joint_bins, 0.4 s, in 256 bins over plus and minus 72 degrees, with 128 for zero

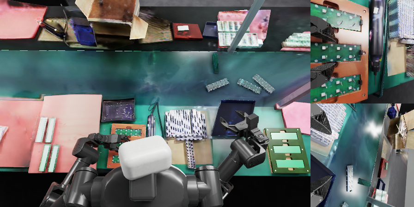R joints 3 -7 -47 -129 31 48 92, 381 -446 237, 77 31 -56, 37 -93 -1, 92. L joints 20 38 -9 -122 -21 17 -73, 246 139 38, -3 -62 -79, -100 6 0, 50. Camera 38 -44 1337, 35 0 -94, -2 -100 -1

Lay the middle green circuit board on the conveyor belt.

128 128 128 128 128 128 128 255 129 128 128 128 128 128 129 77
